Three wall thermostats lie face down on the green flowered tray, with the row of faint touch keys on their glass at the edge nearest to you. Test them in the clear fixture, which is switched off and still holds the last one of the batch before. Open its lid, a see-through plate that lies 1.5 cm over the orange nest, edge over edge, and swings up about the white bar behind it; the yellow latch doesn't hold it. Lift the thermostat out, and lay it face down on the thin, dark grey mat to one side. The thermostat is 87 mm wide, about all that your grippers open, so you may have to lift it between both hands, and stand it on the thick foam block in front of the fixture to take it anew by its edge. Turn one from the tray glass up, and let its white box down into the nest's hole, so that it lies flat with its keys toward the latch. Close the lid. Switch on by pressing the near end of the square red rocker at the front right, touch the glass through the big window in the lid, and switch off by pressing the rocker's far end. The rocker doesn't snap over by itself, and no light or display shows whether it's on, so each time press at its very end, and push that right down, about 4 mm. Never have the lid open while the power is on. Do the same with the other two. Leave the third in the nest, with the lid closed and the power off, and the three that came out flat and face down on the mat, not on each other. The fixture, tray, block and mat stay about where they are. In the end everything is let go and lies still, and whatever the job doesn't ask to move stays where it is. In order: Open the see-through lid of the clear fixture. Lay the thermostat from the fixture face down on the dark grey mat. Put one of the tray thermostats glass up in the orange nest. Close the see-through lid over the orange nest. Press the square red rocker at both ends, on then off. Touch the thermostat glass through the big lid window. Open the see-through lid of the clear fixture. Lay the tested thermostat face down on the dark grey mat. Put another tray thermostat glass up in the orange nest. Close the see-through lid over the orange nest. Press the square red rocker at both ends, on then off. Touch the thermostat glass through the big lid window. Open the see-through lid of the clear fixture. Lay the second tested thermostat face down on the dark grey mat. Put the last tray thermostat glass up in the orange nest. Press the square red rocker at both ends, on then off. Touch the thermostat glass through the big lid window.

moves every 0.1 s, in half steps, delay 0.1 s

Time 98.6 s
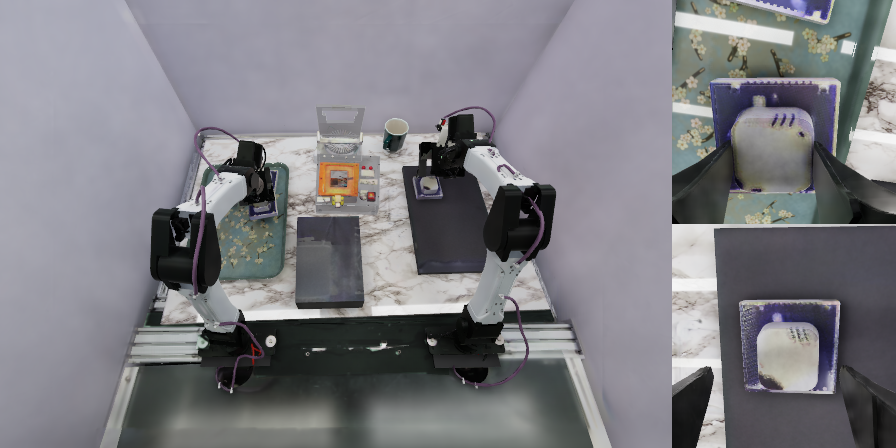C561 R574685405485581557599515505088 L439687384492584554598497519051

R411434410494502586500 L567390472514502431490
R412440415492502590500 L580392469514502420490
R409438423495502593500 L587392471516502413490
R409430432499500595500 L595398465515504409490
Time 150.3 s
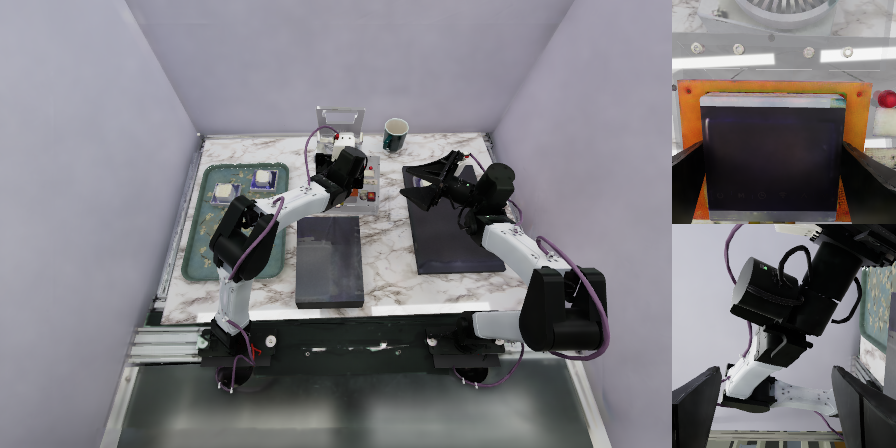C561 R539641365416500554499600498076 L500679401500547588600501499087

L496512490494500514482
L496512490494500514482
L496512490495500512490
L496512490494500511490
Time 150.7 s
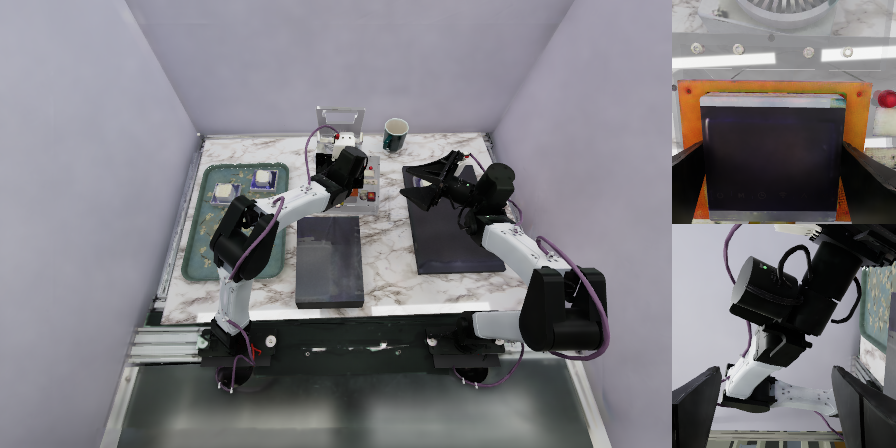C561 R539641365416500554499600498076 L500679401499548588600502499087

L496512490495500510490
L495512491494500508490
L495512491495500507490
L496512493494500505490
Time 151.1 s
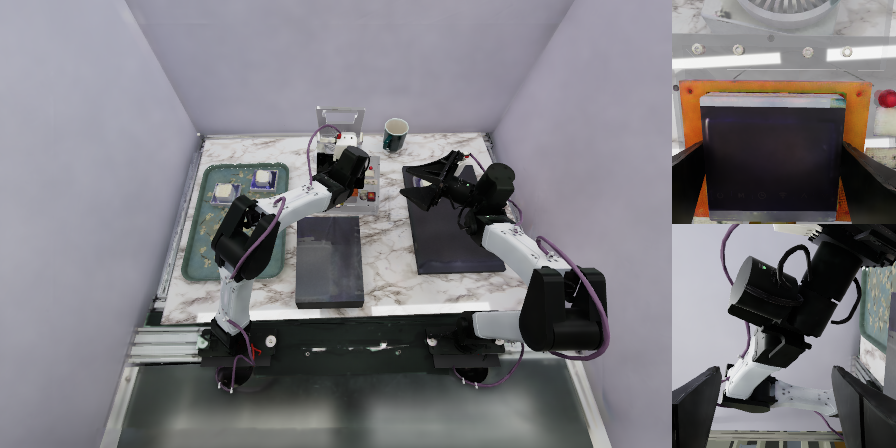C561 R539641365416500554499600498076 L500678401498547588600504500087

L496512493494500505490
L496514493494500505490
L495514494496500504490
L495514494
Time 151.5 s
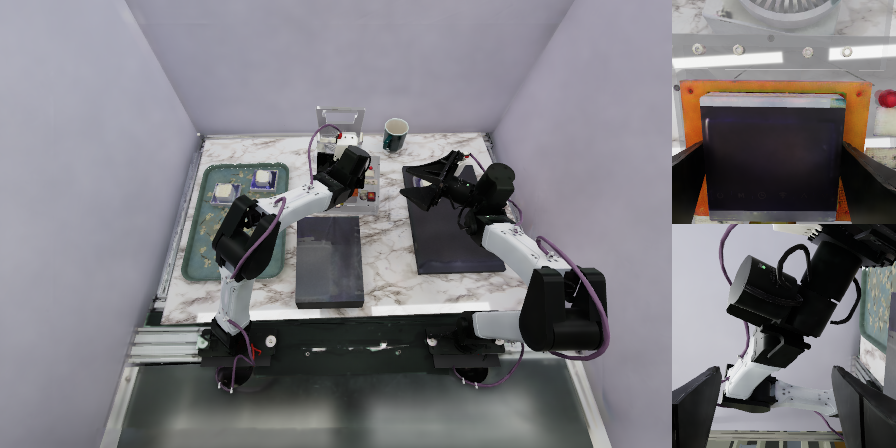C561 R539641365416500554499600498076 L500678401497548588600505500087

L496512493
L495512494
L495512494
L495512494
L495512494
L495508494496502498490
L495504494497504494490
L496500496496506490490
L496496496498508486490
L496492496498508483490
L496488496498510480490
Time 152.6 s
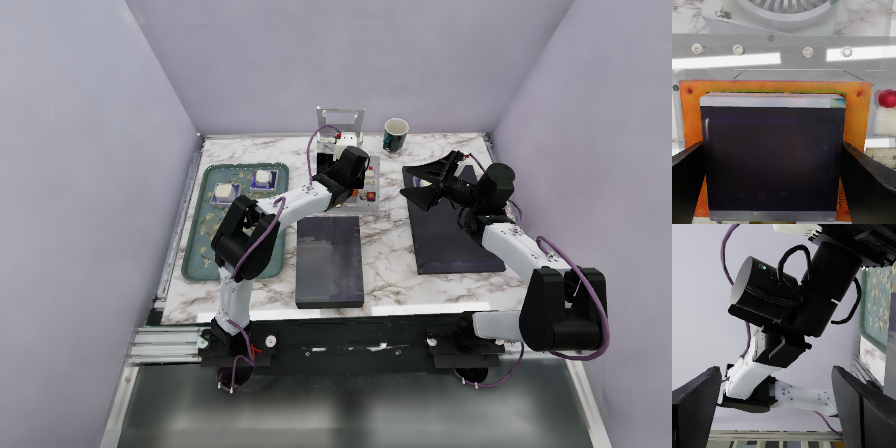C561 R539641365416500554499600498076 L500679401500547588600502499087

L496482496498510477490
L496478496498510477490
L496476496498508480490
L497480494498506486490
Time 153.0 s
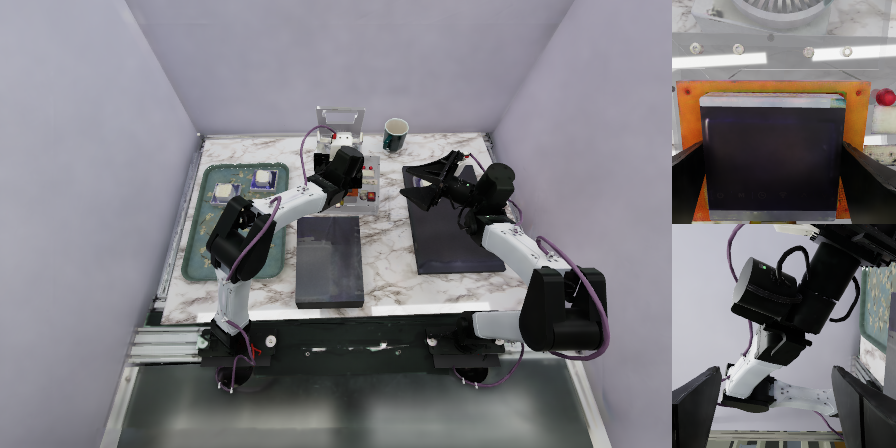C561 R539641365416500554499600498076 L499679401505548588600497497087

L499480496499504487490
L499480496501504489490
L499480496501504489490
L499480496499504490490
L497480497501504489490
L497480497501504489490
L496480496500506482490
L494480497500510476490
